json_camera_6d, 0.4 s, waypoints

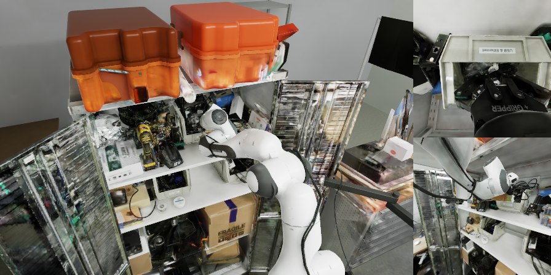R -36 -65 1466, -27 7 96, -95 18 -28, 26. Camera 868, 0 -83 -56
{"arm": {"position": [-0.036, -0.065, 1.466], "rotation": [0.187, 0.982, -0.016, -0.945, 0.175, -0.276], "gripper": 0.026}}

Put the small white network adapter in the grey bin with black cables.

{"arm": {"position": [-0.036, -0.063, 1.472], "rotation": [0.189, 0.982, -0.011, -0.948, 0.179, -0.263], "gripper": 0.052}}
